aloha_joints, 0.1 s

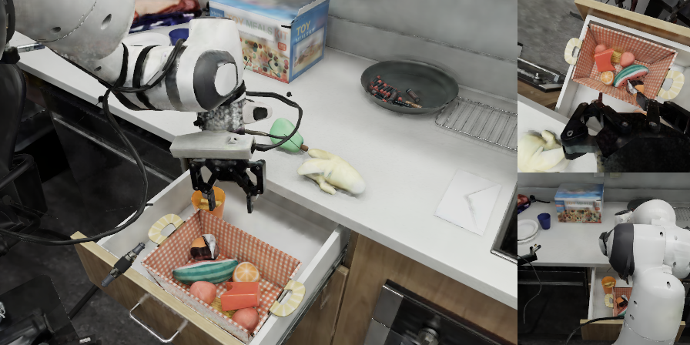R joints -5 21 21 -117 -25 122 -7, 533 98 212, -12 -26 -96, -64 76 -12, 73. Camera 222 -388 811, 46 59 -66, 79 -61 0
[-0.079, 0.369, 0.363, -2.037, -0.431, 2.134, -0.130, 0.83]

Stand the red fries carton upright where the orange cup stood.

[-0.115, 0.341, 0.330, -2.127, -0.527, 2.136, -0.291, 0.81]
